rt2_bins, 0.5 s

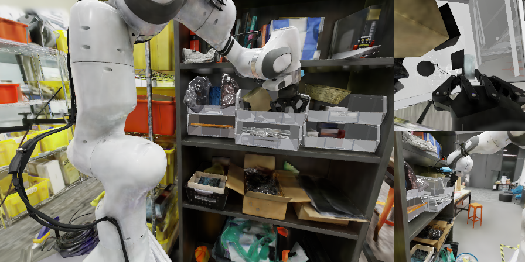R 650 -126 151, 43 -2 -90, 36 -91 19, 37. Camera -100 -380 289, 65 71 -27, 74 -67 1

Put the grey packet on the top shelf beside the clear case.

0 126 134 147 146 97 137 254
